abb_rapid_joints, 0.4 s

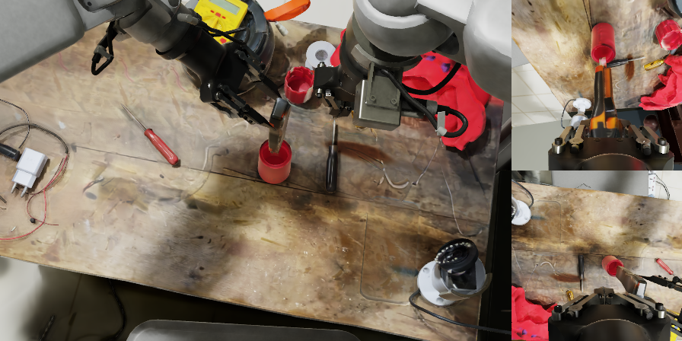R joints 47 49 -84 102 0 29 -65, 445 -105 298, 2 11 -99, 4 99 11, 0. L joints -24 -58 78 -73 127 1 -61, 466 -29 238, -26 -68 -69, 94 -33 -3, 37. Camera 119 -22 1116, 29 2 -96, 5 -100 0
T_ROB_R: MoveAbsJ [46.8,49.4,-84.4,102.3,-0.2,29.0,-64.9], vmax, fine, tool0;
T_ROB_R: g_MoveTo 0.0;
T_ROB_L: MoveAbsJ [-24.0,-58.1,77.6,-73.4,127.1,0.5,-60.9], vmax, fine, tool0;
T_ROB_L: g_MoveTo 36.9;

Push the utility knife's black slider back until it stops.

T_ROB_L: MoveAbsJ [-21.8,-59.3,78.3,-71.0,128.1,3.0,-60.6], vmax, fine, tool0;
T_ROB_L: g_MoveTo 0.0;
